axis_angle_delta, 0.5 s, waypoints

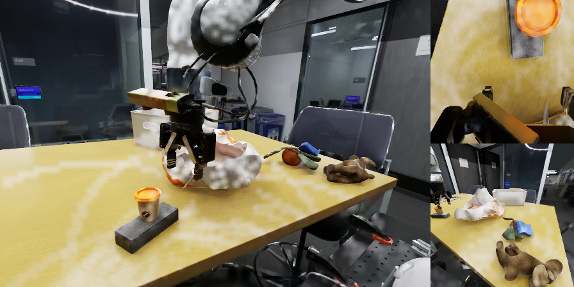R 424 336 106, 1 5 -100, 96 29 3, 76. Camera 29 545 296, 78 -57 -26, -59 -81 4

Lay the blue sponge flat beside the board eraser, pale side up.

position: 1.9 -21.6 2.9; rotation: 0.73 -0.46 0.50 12.1; gripper: 7.6
